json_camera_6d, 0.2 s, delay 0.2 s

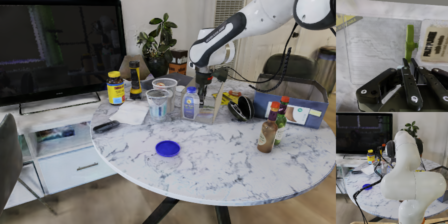R 161 -34 1015, -1 89 46, -31 44 -84, 10. Camera 460, 1 -89 -46
{"arm": {"position": [0.161, -0.034, 1.015], "rotation": [0.950, 0.149, -0.275, -0.313, 0.435, -0.844], "gripper": 0.010}}

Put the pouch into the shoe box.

{"arm": {"position": [0.166, -0.078, 1.003], "rotation": [0.949, 0.150, -0.277, -0.315, 0.435, -0.844], "gripper": 0.000}}
